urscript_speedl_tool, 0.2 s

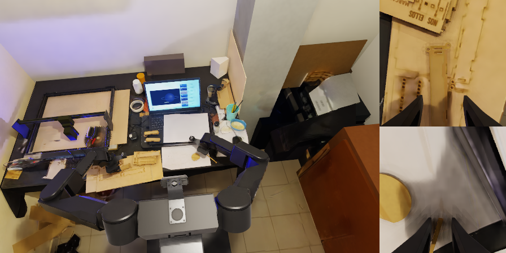R 54 1321 627, -6 100 5, 49 -1 87, 22. L -458 1275 509, 24 97 9, 37 -1 -93, 45. Camera 1335, -2 85 52, 100 3 0

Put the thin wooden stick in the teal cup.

speedl(in_tool([0.002, 0.002, 0.000, 0.00, 0.00, 0.00]), a=5) # right
rq_move(200) # right
speedl(in_tool([0.001, 0.002, -0.001, 0.00, 0.00, 0.00]), a=5) # left
rq_move(137) # left
